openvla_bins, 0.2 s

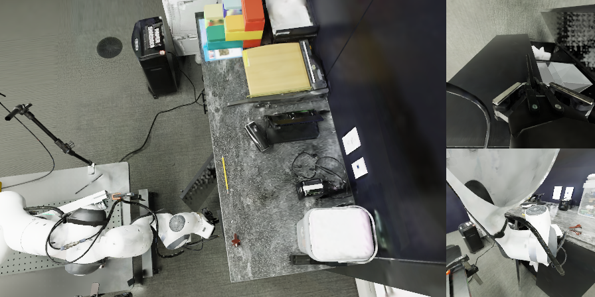R -44 369 1536, 42 19 89, -22 -93 31, 13. Camera 1427, 0 -30 -95

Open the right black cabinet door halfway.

109 139 124 126 127 123 0
